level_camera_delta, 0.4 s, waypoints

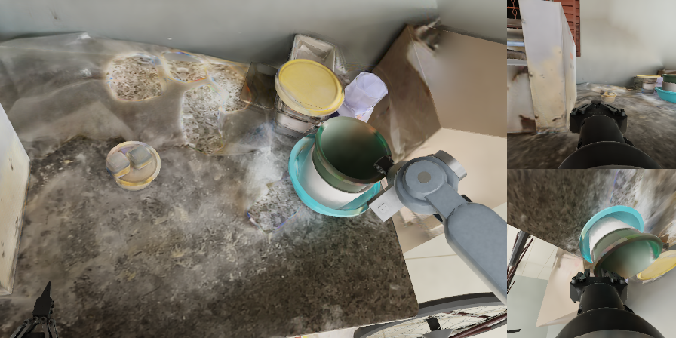R 502 670 446, 32 76 57, -74 -18 65, 34. L -188 738 147, -5 10 99, 100 0 5, 0. Camera 857, 21 84 50, 97 -25 0

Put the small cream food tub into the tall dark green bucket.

R482457480500501504501 L500500500500500500501
